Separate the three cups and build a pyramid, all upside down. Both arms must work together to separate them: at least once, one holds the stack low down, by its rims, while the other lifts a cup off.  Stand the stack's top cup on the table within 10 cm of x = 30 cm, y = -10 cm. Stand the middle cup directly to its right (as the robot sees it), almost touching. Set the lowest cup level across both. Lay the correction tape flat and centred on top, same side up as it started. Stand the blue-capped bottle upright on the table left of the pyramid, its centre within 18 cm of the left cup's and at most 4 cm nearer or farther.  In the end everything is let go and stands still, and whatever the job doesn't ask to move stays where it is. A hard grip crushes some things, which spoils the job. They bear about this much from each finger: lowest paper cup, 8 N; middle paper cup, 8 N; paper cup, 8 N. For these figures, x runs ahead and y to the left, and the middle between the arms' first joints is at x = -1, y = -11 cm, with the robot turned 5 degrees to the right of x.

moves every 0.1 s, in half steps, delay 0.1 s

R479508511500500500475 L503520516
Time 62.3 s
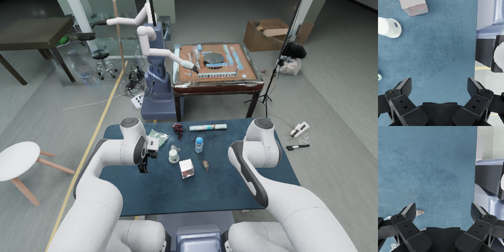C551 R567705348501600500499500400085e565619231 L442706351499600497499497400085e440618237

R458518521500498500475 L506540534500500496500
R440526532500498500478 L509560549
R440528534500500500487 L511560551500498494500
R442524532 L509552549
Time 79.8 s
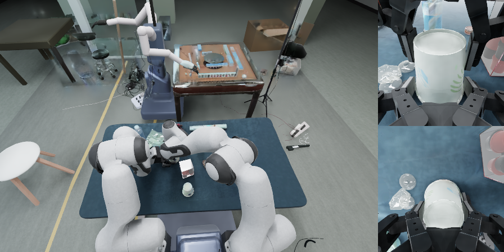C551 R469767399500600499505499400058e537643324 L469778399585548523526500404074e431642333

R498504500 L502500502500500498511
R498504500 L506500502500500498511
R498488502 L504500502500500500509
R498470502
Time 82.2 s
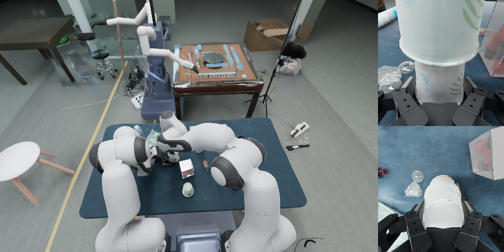C551 R468746399500600499505499400058e540634317 L470778399585547523526500404074e432642333

R500490500
R500494498
hold
hold
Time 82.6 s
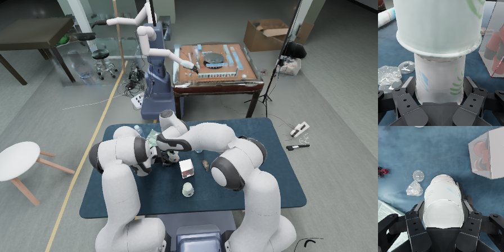C551 R468745399500600499505499400058e541633316 L470778399585547523526500404074e432642333

hold
R511476485 L500500500500500500511
R522452471 L500500500500500500511
R522456475 L500500500500500500509
R524470470 L480488495
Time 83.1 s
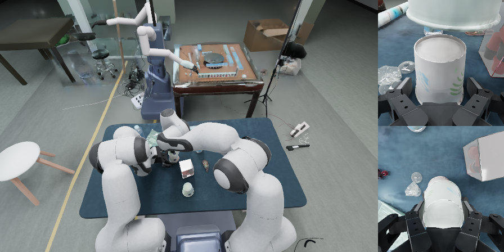C551 R472737395500600500505500400058e543629312 L470778399585547523526500404085e431642332

R529486462 L459476487
R544486447 L441466482
R546482443 L441466480
R542498443 L447472480
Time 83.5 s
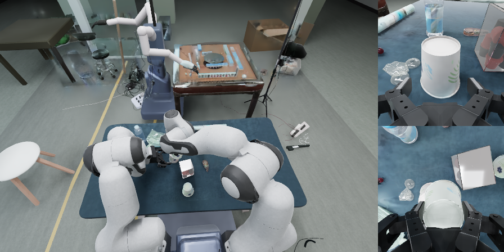C551 R479734386500600499505499400058e547622303 L460772397585547524527500404085e428638329

R542506449 L449472481
R544502449 L447470478
R544496447 L445470476
R542498445 L448472474
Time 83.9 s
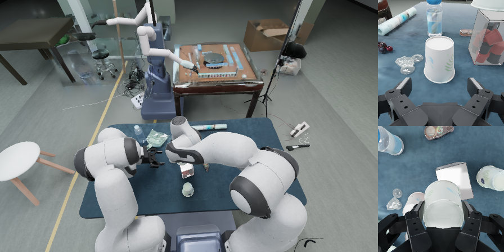C551 R488735375500600499505499400058e551617292 L449766393585547524527500404085e425634324

R542500445 L447474476
R544500447 L447472476
R544500447 L447472476
R544498447 L448472474
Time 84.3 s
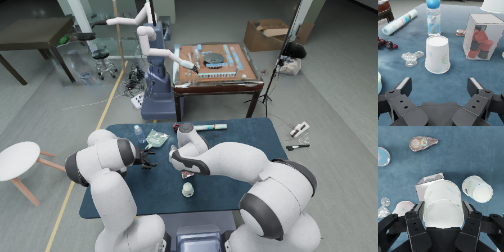C551 R497734364500600499505499400058e555613279 L437761388585547524527500404085e422631319

R542500447 L448472474
R544500449 L448472474
R544500449 L447472476
R542512449 L447472476
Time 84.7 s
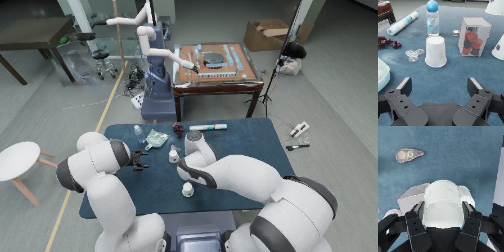C551 R506735353500600499505499400058e558612267 L426755383585547524527500404085e419628315

R537522450 L445472478
R529542462 L447474478
R522554471 L451474479
R511564483 L475486488
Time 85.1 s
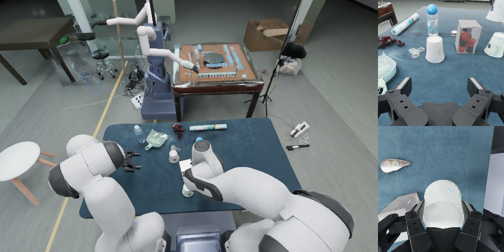C551 R512742344500600499505499400058e559612262 L415749379585547524527500404085e417627311

R507568488 L494496496
R503568492 L506504502
R507562492 L502504502
R504538496 L498504502
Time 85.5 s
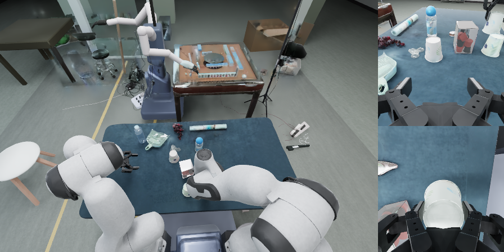C551 R514756342500600499505499400058e557612270 L415749378585547523526500404085e416627311

R500530500 L498504502
R498528500
R498534498
R500528500
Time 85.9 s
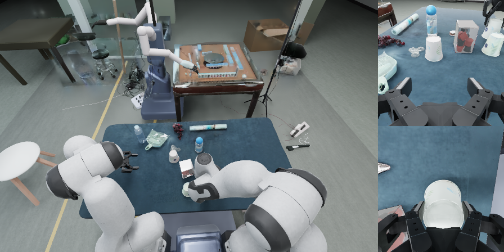C551 R514762341500600499505499400058e555613277 L414749378585547523526500404085e416627311

R500516502
R498514500
R498516500
R500516502
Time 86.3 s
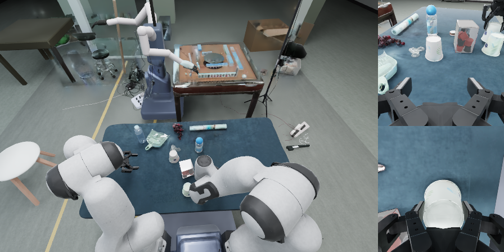C551 R514765341500600499505499400058e554614282 L414749378585547523526500404085e416627311

R500516502
R498516502
R498510502
R498504504
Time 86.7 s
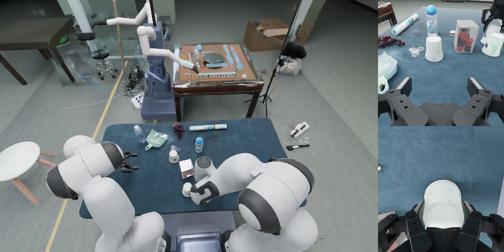C551 R514768340500600499505499400058e554614285 L414749378585547523526500404085e416627311

R500498504
hold
hold
hold
R500500500502500500511
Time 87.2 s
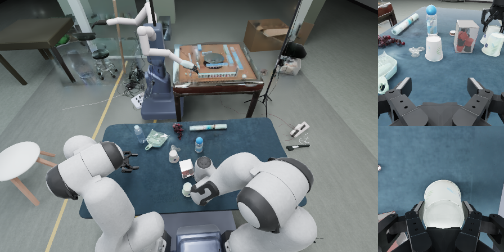C551 R514768341500600499505499400058e554614286 L414749378585547523526500404085e416627311

R500500500502500500511
R500466500500500500508
R500432500
R498392498
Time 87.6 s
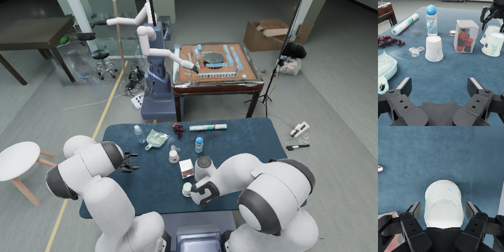C551 R515762342500600500505500400069e555614278 L414749378585547523526500404085e416627311

R496384494
R485416513
R474448534
R458486551498500500487
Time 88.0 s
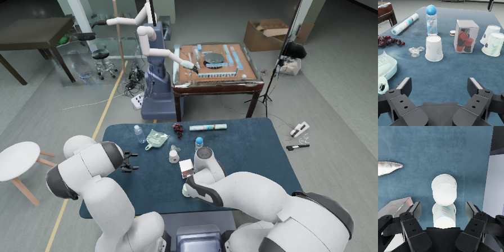C551 R511743344500600500505500400069e559612262 L414749378585547523526500404085e416627311

R458500557498500500487
R454504557500500500491
R454504557
R454502557
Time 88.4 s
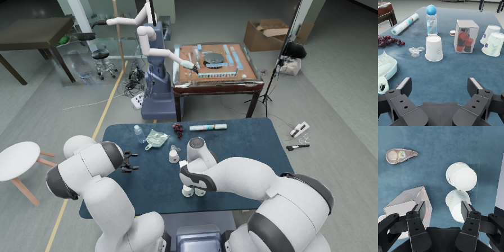C551 R503743355499600500505500400056e556612275 L414749378585547523526500404085e416627311

R454502557
R454500557
R454502557
R454502555
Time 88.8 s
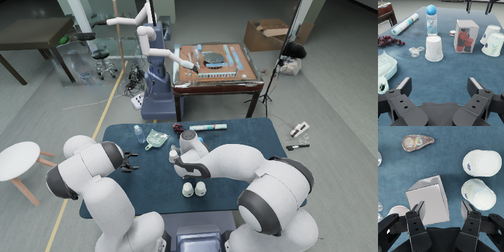C551 R494743367499600500505500400056e553615287 L414749378585547523526500404085e416627311

R454502555
R454502555
R454500557
R454502557
